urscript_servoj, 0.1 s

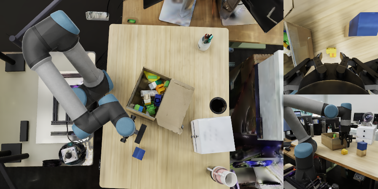R joints -236 -117 132 -105 -90 -31, 272 -161 76, 0 0 -100, -42 -91 0, 66. Camera 337 -203 1436, 0 16 -99, 100 -3 0
servoj([-4.1160, -2.0445, 2.3073, -1.8375, -1.5691, -0.5463])
rq_move(57)

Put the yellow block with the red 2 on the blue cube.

servoj([-4.1204, -2.0232, 2.3572, -1.9077, -1.5697, -0.5490])
